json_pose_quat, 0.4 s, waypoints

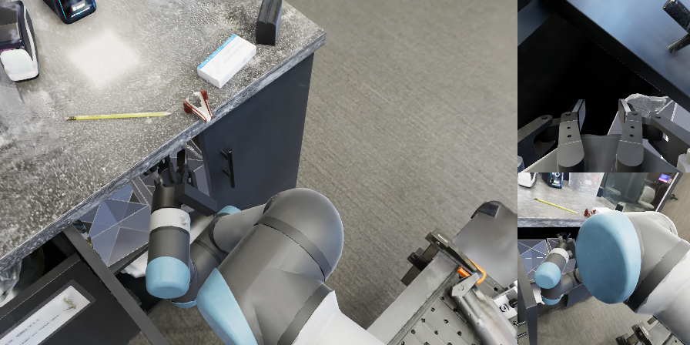R 790 83 -147, 78 -63 -8, -42 -41 -81, 40. Camera 263 325 714, 37 -34 -86, -67 -74 0
{"arm": {"position": [0.790, 0.083, -0.147], "rotation": [0.090, -0.504, 0.533, -0.673], "gripper": 0.040}}

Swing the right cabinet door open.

{"arm": {"position": [0.793, 0.047, -0.161], "rotation": [0.013, -0.468, 0.655, -0.594]}}
